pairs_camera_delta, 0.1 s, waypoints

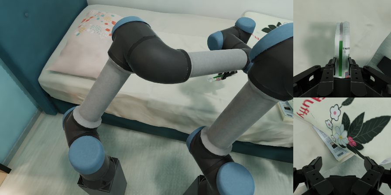R 770 -22 840, 14 47 87, 73 54 -42, 85. L 396 -119 981, -1 61 80, 33 75 -57, 22. Camera 864, 0 -60 -80

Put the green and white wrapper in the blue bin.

R: position x=+0 y=+0 z=+0 rotation rx=-0.1 ry=-0.3 rz=+0.1 grip=+1 | L: position x=-28 y=-9 z=-14 rotation rx=+0.5 ry=-1.1 rz=-1.5 grip=-22
